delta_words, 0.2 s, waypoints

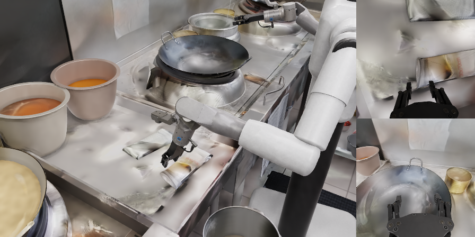R 288 530 1641, -94 25 23, 25 2 97, 72. L -27 769 863, -25 93 27, 74 0 67, 39. Camera 875, 0 56 83, 100 0 0

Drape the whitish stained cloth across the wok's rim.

R up 1 tipaway 0 L left 3 down 23 away 2 close 1
